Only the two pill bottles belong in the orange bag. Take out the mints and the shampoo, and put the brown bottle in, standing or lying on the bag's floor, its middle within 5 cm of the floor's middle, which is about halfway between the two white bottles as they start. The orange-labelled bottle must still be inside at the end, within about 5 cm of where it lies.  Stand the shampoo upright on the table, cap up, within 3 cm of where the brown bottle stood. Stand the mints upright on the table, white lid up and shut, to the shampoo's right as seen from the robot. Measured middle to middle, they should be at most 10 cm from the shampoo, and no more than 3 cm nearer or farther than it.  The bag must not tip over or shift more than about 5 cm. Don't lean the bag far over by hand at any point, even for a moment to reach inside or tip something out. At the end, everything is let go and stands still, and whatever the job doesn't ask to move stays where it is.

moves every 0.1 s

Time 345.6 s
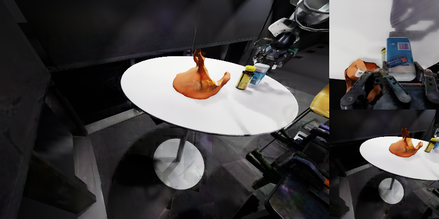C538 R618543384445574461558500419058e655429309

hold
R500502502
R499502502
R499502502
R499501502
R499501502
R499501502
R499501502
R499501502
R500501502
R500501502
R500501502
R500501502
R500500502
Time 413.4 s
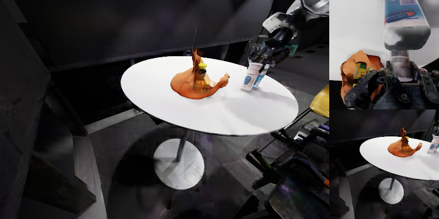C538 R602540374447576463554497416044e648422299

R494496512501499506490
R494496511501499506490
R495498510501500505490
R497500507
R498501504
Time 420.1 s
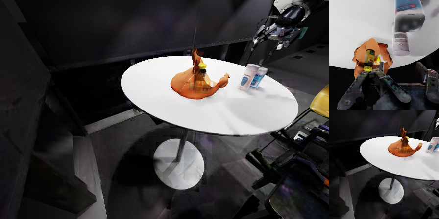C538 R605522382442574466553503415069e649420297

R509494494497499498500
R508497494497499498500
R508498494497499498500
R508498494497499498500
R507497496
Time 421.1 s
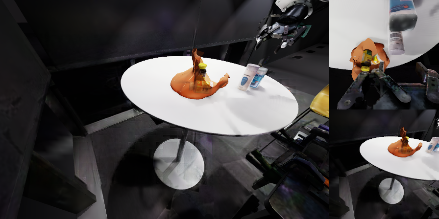C538 R608521381443574463553499415069e650420297

hold
hold
hold
hold
hold
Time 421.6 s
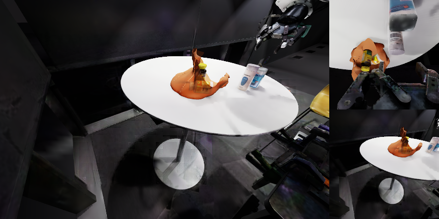C538 R608521381443574463553499415069e650420297

hold
hold
hold
hold
hold
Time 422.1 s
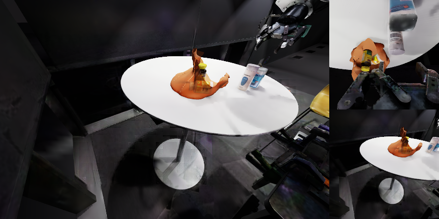C538 R608521381443574463553499415069e650420297

done
